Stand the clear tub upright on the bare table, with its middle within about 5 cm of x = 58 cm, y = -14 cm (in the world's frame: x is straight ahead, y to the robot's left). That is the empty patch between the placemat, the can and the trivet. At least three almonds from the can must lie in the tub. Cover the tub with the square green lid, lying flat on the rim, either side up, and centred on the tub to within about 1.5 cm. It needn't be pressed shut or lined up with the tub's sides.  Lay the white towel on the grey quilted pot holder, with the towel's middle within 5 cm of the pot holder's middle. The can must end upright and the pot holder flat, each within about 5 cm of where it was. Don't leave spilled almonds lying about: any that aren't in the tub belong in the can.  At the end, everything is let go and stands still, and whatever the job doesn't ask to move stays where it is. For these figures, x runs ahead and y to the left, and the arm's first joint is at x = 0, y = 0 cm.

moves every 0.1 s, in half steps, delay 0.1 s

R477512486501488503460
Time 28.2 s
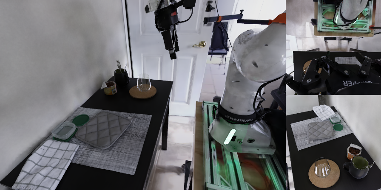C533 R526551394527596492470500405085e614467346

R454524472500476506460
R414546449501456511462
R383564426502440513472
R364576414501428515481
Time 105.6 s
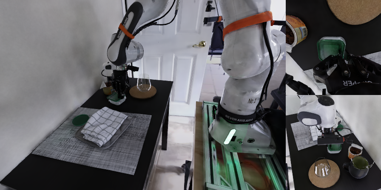C533 R457622435491599488583500444014e537478399

R510498501502494501516
R510498501502494501516
R508498501502496501516
R508498501502498501508
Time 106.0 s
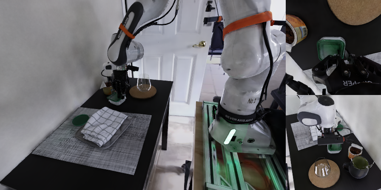C533 R458622435492599488584501445025e538478400

R504496501
R502496501
R500496500
R500496500
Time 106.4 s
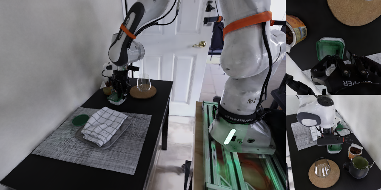C533 R458622436492599488584501446029e538478400

R500496500
R502494501
R502494501
R503496499
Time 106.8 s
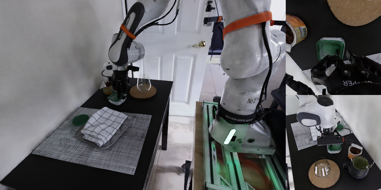C533 R458622436491599489584501446029e538478400

hold
hold
hold
hold
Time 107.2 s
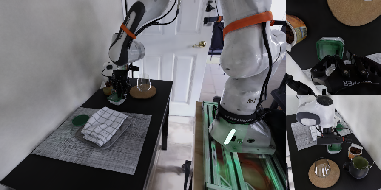C533 R459622435491599489584501446029e539477399

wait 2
R500474500
R500450500
R515416494501500498540
R530390487499500497540
R550378476497500497540
R564376471496500499540
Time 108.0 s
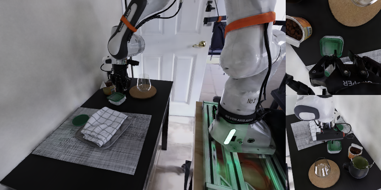C533 R459612436491599491584503446045e543473395

R565394469496500499536
R561414469496500499527
R542446474496500499518
R526472479494500498509
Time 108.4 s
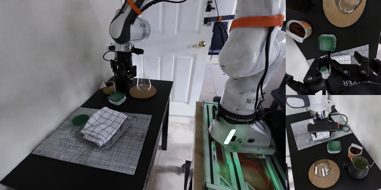C533 R467597434491599491584503446080e552464384

R513490485
R504498489494498498500
R501500492494498500500
R498498493494498500500
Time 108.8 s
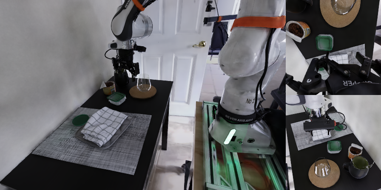C533 R469594433492599491584502446085e554463381

R497498495
R497498497
R494496500
R493496502
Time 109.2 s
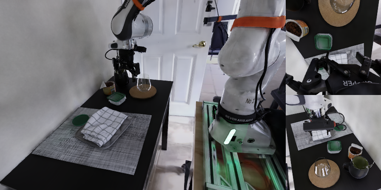C533 R470595432492599489584501446085e554463381

R495498503
R497500501
hold
hold
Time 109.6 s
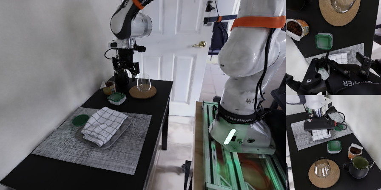C533 R469594432492599489584501446085e554463381

hold
hold
hold
hold
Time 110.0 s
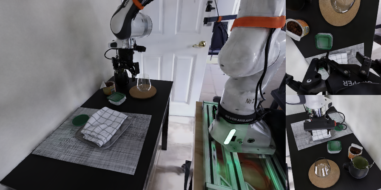C533 R469594432492599489584501446085e554463381

hold
hold
hold
hold
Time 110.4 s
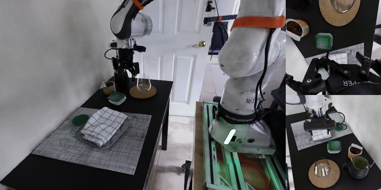C533 R469594432492599489584501446085e554463381

hold
hold
hold
hold
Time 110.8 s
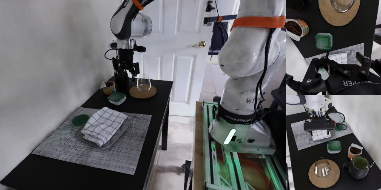C533 R469594431492599488584501446085e554463381

done
